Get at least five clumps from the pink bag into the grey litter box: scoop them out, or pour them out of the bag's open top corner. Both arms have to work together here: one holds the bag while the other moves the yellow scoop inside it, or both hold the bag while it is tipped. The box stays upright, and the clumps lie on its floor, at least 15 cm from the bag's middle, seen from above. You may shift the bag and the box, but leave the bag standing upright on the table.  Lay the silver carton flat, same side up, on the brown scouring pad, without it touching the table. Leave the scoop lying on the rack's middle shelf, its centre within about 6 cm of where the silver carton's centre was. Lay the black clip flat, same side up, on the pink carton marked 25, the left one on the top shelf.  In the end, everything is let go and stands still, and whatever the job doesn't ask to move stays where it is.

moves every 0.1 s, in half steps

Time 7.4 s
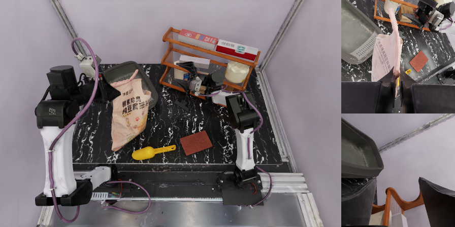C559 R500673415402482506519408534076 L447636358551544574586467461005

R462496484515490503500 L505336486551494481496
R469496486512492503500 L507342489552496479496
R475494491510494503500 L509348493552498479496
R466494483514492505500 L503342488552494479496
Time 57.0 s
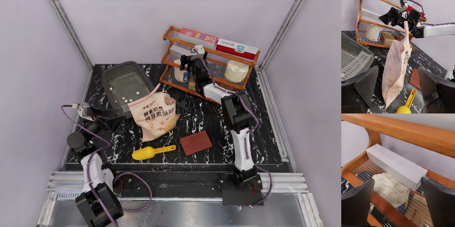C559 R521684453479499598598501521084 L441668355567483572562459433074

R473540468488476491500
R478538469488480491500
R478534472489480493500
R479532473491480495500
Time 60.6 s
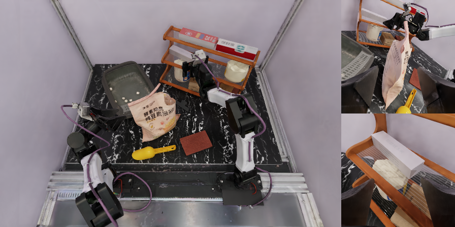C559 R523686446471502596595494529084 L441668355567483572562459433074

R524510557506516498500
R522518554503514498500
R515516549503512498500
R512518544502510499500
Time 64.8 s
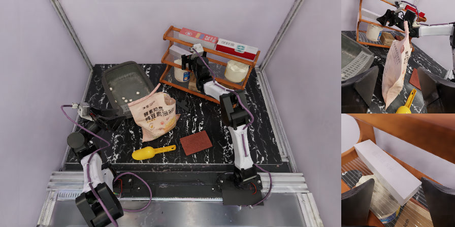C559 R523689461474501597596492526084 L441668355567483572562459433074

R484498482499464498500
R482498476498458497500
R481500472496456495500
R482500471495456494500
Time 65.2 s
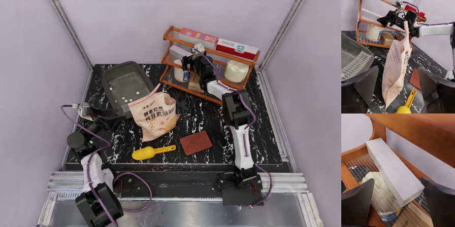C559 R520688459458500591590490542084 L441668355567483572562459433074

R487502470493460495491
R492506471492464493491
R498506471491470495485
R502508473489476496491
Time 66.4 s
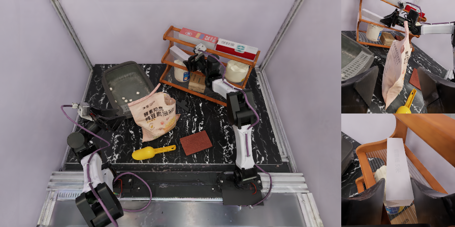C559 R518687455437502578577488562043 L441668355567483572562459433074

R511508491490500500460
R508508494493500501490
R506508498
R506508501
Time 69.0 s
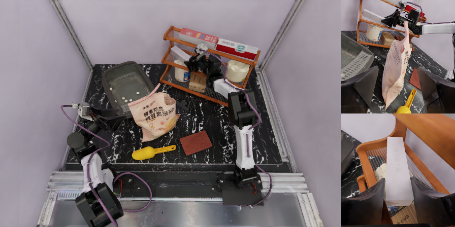C559 R520687454437504578577490563043 L441668355567483572562459433074

R504484492510498523490
R506474488516496530490
R500468487520494535490
R494464489521492537490
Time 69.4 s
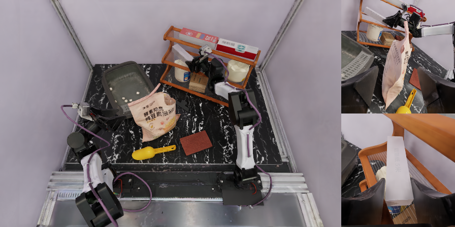C559 R522686452438493578578496562043 L441668355567483572562459433074

R489468493519492528490
R486474495518494519490
R492480503519500511490
R496484508519502505490
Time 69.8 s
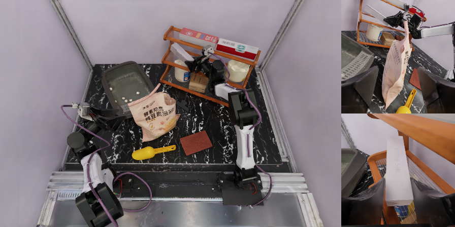C559 R520684450436487575576505565042 L441668355567483572562459433074

R490484497520502502490
R486484485518504501490
R476478463518504501490
R464464447520504500490
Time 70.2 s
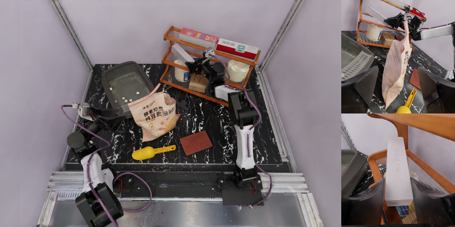C559 R522685449438485577577506564042 L441668355567483572562459433074

R448460424516502498490
R434454412516498495490
R424450412519494495490
R420446410521492494490
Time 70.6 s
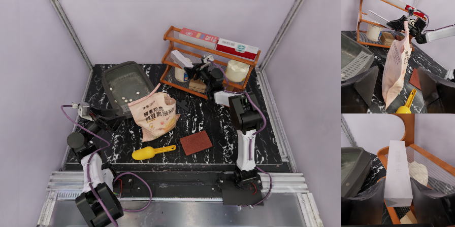C559 R519685440439487579578508562042 L441668355567483572562459433074

R425440411522496496490
R437432412526498497490
R442428406528498493490
R448424404528498491490
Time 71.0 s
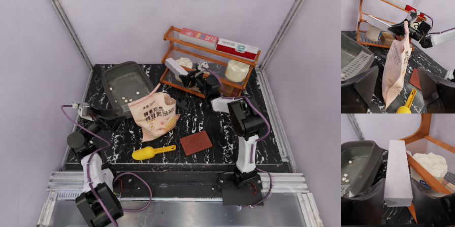C559 R512687427437492578577509563041 L441668355567483572562459433074

R459422418530498489490
R489432427528496478490
R518446438526494465490
R525458450524494466490
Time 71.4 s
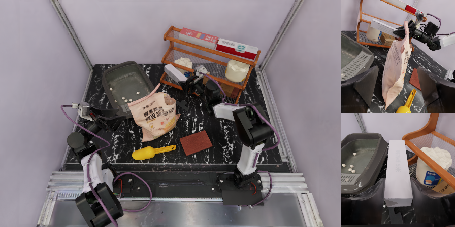C559 R510686415436497577577504564041 L441668355567483572562459433074

R531466448522488463490
R531474445519484460490
R524486440515480460490
R528486435515478460490
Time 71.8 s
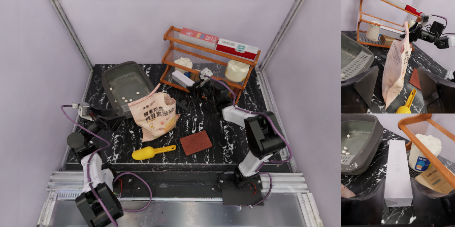C559 R520688409436510576576494565041 L441668355567483572562459433074

R525486432516474462490
R529494427515472460490
R512488445517474469490
R510488444516472472490
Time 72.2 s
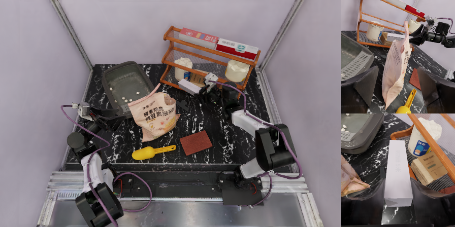C559 R530690398434523571570486570041 L441668355567483572562459433074

R512494440515470473490
R523502429512468470490
R514490440516472475490
R508490438516468478490
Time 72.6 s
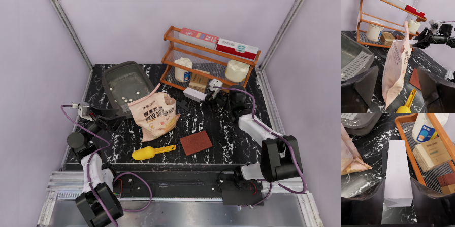C559 R536693390433532567565484574041 L441668355567483572562459433074

R505496432514466479490
R515506422511464479490
R506500437514468482490
R498500433512464486490
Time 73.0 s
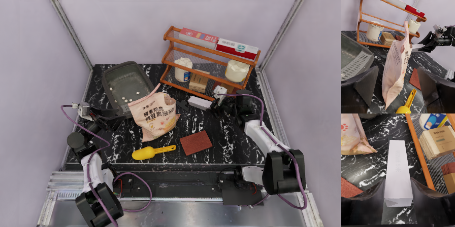C559 R543696379431540560559482579041 L441668355567483572562459433074

R492504428511460489490
R495512415508456491490
R490504432511460494490
R475502426512456499490
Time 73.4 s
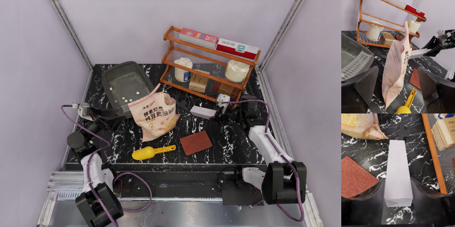C559 R546700370428544553552484584041 L441668355567483572562459433074

R464504422510452503490
R460508407508448507490
R465500429511454507490
R460498432510454510490
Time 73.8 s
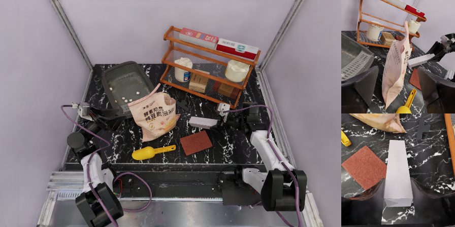C559 R545703358421546540540489591041 L441668355567483572562459433074

R455498439510456513490
R455500439510456513490
R456496443511460514490
R460488458514464515490
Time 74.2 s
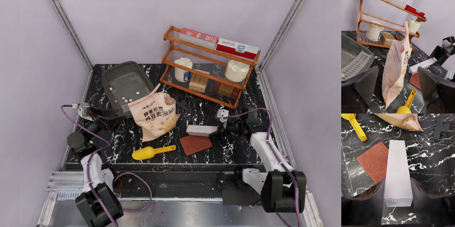C559 R543706350416545531532494595041 L441668355567483572562459433074

R460486465515466513490
R462484471515468513490
R463486473515470513490
R465486474514470512490
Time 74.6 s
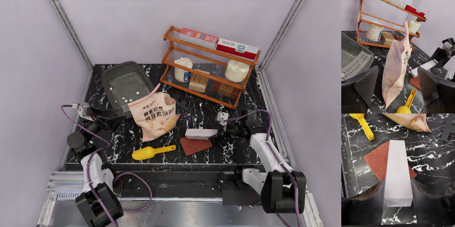C559 R541708346414544526527497596041 L441668355567483572562459433074

R465486474514470512490
R465484474515470513490
R463484476514472515490
R467484480514474515490
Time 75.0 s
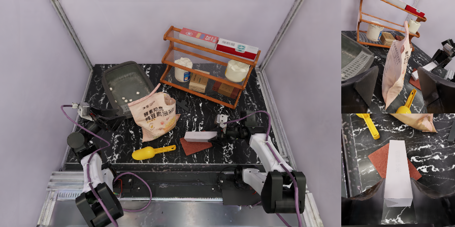C559 R540709344413543522524498597041 L441668355567483572562459433074

R468482485514476512490
R470478491517478512490
R471478492517478512490
R472478494517478512490
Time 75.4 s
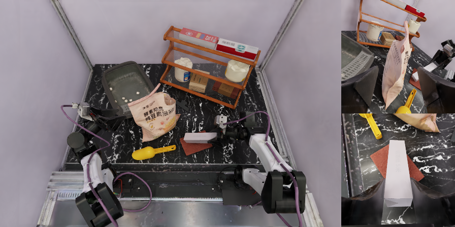C559 R540709343412543521522498597041 L441668355567483572562459433074

R472478494517480512490
R476478496516482510490
R482482499512486509490
R491486505509492505490
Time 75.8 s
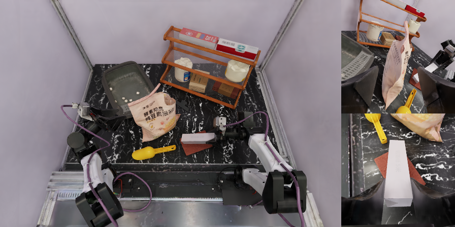C559 R537708341409539516516495599041 L441668355567483572562459433074

R495490507505496503490
R499492508
R501494507
R502494506
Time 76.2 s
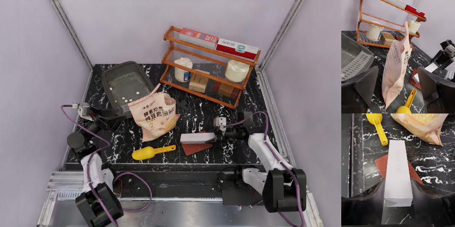C559 R536707341408537515513494599041 L441668355567483572562459433074

R502494506
R502496506
R502498503
R500500500
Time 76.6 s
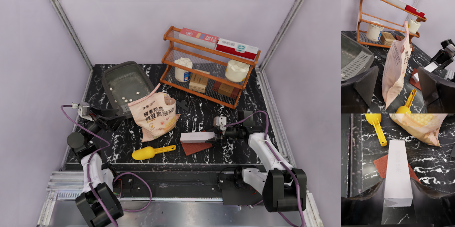C559 R536706342408536515513493599041 L441668355567483572562459433074

R502502499
hold
R500514500498498504490
R497528500493494508490
R494538499493494511490
R496544498496494511490
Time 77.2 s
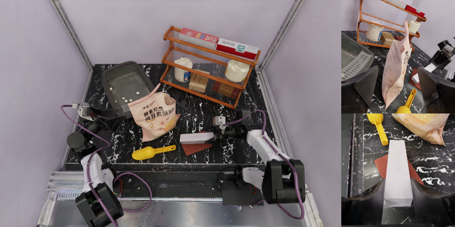C559 R536710343407535512511497599041 L441668355567483572562459433074

R499542496501498507490
R499542493501498507490
R507544492
R514546492
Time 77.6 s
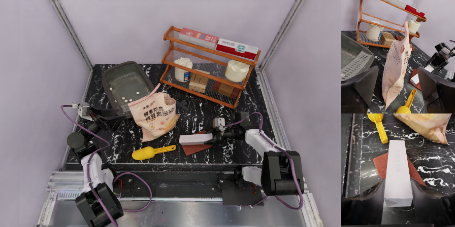C559 R536714343406532510510497599041 L441668355567483572562459433074

R521550491
R521552488
R520550484
R520552480498500491490
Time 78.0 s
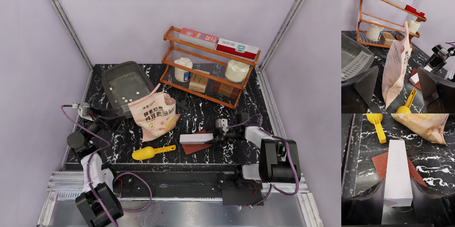C559 R537716344404526510509495599041 L441668355567483572562459433074

R520554480496500488490
R520556480493502485490
R520554480493502485490
R520550480493502485490
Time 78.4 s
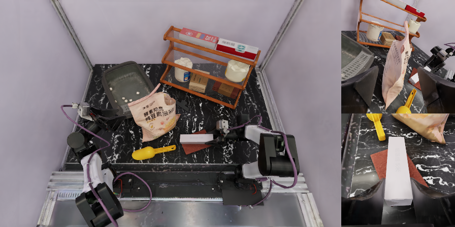C559 R538719345404525510508493599041 L441668355567483572562459433074

R521554478490502485490
R518550478490502485490
R516544478490502485490
R516540478490502485490
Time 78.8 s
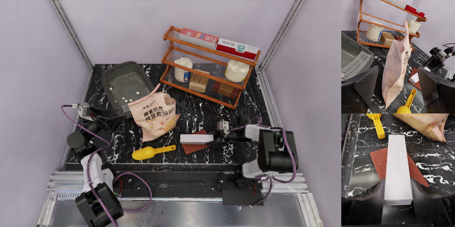C559 R538720345403524510508492599041 L441668355567483572562459433074

R516540478489502483526
R516540478489502483526
R517538476489502483525
R513530477489502489500
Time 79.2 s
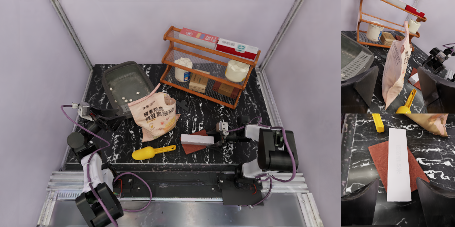C559 R540723344405529511509492599066 L441668355567483572562459433074

R507520479488502494500
R502510486492500499500
R499500493
R499496498
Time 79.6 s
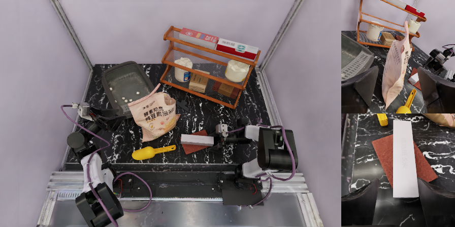C559 R541726342406532509509496600066 L441668355567483572562459433074

R498494501
R498494501
R498494504
R498494504
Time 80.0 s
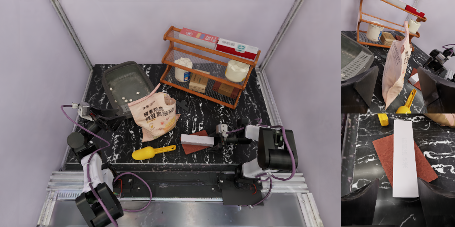C559 R541726341406532509509497600066 L441668355567483572562459433074

R498494504
R498494504
R498494504
R498494504
R498494504
R498496504
R498496504
R498496504
R500496503
R500498503
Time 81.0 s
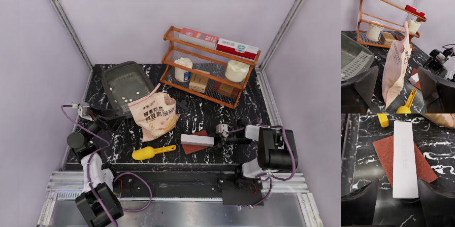C559 R540725341405531509509497600066 L441668355567483572562459433074

R501498504
R501498504
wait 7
R503488500
R505476503
R505460503
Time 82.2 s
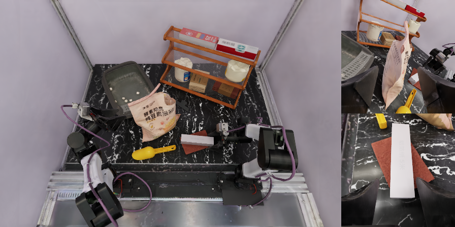C559 R541723343405531510509496600066 L441668355567483572562459433074

R504448502
R495436494498498497484
R486428488495496497484
R464450480490484487488
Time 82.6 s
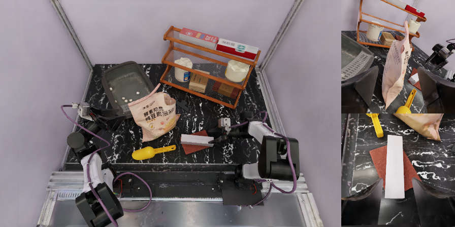C559 R540713346406531511508491599051 L441668355567483572562459433074

R446478473481472479500
R432506472477466467500
R432522477478468459500
R430526481486476453500
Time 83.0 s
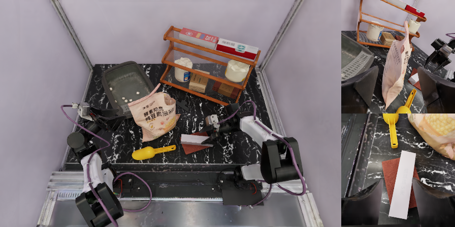C559 R528709341409540489486497599051 L441668355567483572562459433074

R427528488492480451500
R449526499498490458500
R447526511504498459500
R443528512508502458500
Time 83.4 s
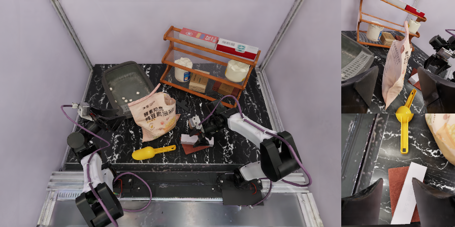C559 R518711337420555477474503597051 L441668355567483572562459433074

R435526511511502459500
R432526510513504462500
R445528518514512466500
R458530520515516470500
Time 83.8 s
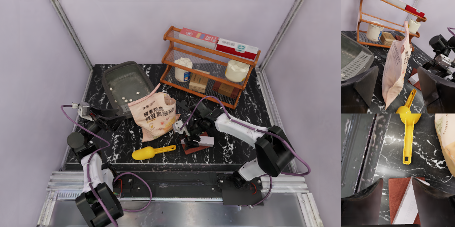C559 R507713335430567474470505595051 L441668355567483572562459433074

R463526521513516475500
R473518524514514482500
R476516524513514485500
R482516522513512487500
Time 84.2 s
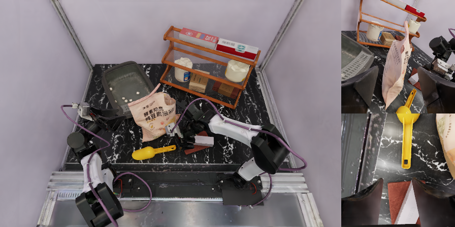C559 R503716334436573478474506596051 L441668355567483572562459433074

R479518519513510487500
R478518517513508490500
R479516519513508490500
R479516519514510492500
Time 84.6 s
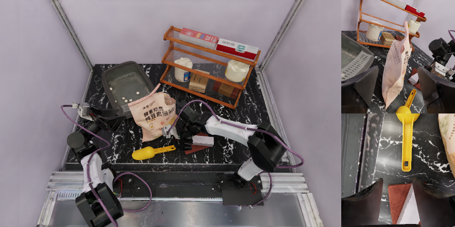C559 R501718333439576479475507597051 L441668355567483572562459433074

R480512520512508493500
R485510520513508495500
R489506521512506496500
R490504523513506497500
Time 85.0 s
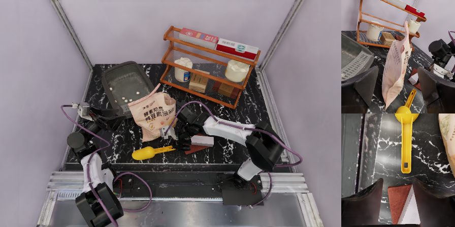C559 R501719333441578480477507597051 L441668355567483572562459433074

R490502520512506499500
R490502520512504499500
R491502517509504498500
R495502514507502499500
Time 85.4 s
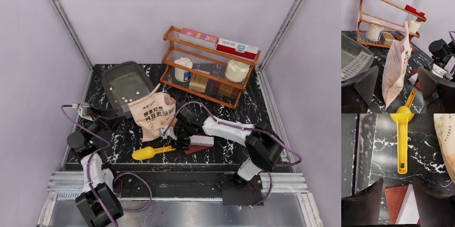C559 R500719335441579484478504597051 L441668355567483572562459433074

R496502508
hold
hold
R502500496
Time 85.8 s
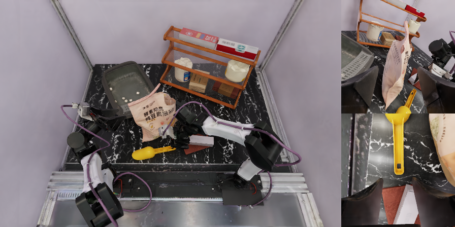C559 R499719337441579486479501598051 L441668355567483572562459433074

R502500496
R502500496
R502500496
R502500496
R502500496
R502502496
R502500496
R502500496
R502502496
R502500496
R502500496
R502500496
R502502496
R502500496
R498514497
R493526495
R488542494
R483552495497502500500
R484550500
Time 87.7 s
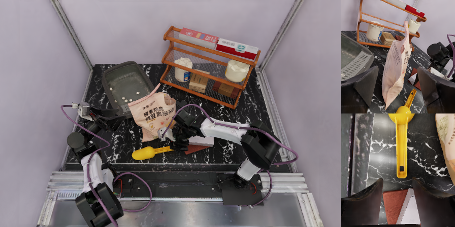C559 R498724335442580484478503597051 L441668355567483572562459433074

R482540504
R483532508
R485528507
R489530506
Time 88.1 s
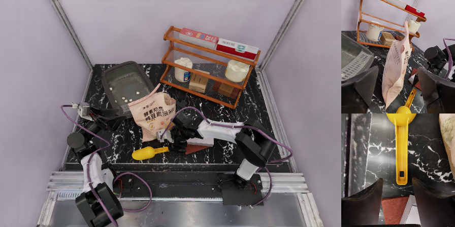C559 R496727335441579484478503598051 L441668355567483572562459433074

R491530505
R491530505
R491528505
R494524505
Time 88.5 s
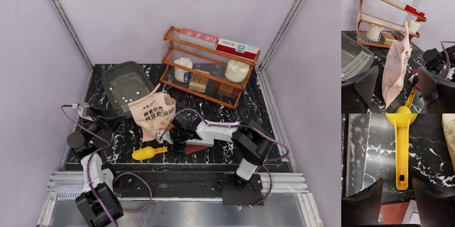C559 R495730334441579484478503597051 L441668355567483572562459433074

R498518507
R501514507
R501514507
R502514506
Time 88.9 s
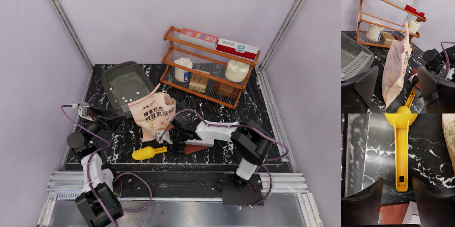C559 R495730334440579484478503597051 L441668355567483572562459433074

R502514506
R502512506
R501508504
R501504504
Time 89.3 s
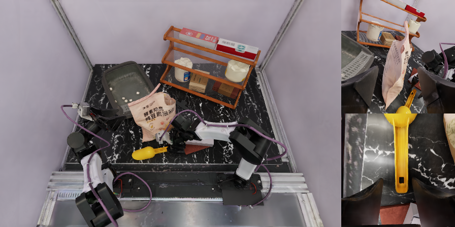C559 R495732335441579485479503598051 L441668355567483572562459433074

hold
hold
hold
hold
